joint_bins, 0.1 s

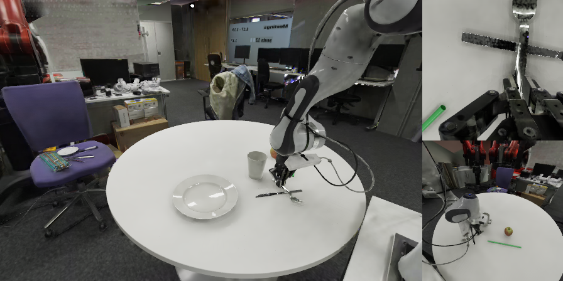R joints -8 27 -8 -138 15 166 -4, 455 -153 13, 1 0 -100, 45 89 0, 14. Camera 179 563 567, 62 -65 -44, -72 -69 -1

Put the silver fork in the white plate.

134 120 123 124 126 124 132 0
